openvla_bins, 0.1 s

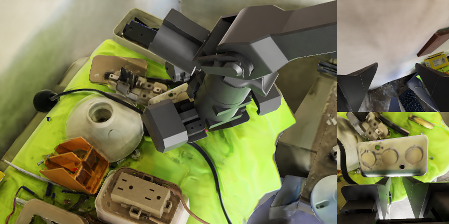R 48 25 921, -17 41 90, 89 -32 31, 25. L -480 273 446, -53 -13 84, 73 -57 37, 86. Camera 806, -2 -54 -84

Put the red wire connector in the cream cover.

128 128 128 130 129 127 61 128 128 128 128 128 128 255
